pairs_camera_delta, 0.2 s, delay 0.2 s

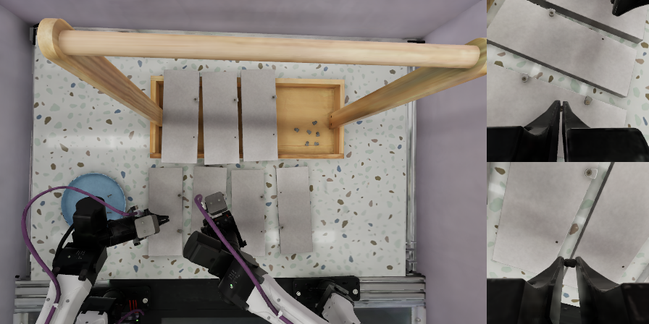R -48 181 811, -18 -35 92, 94 -35 5, 13. L -209 152 807, 83 -18 53, 32 93 -18, 4. Camera 900, 5 -1 -100

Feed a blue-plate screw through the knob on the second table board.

R: position x=-6 y=+16 z=+14 rotation rx=+4.2 ry=-1.0 rz=+4.7 grip=-5 | L: position x=+44 y=+29 z=-11 rotation rx=+10.0 ry=+15.7 rz=+17.0 grip=-4
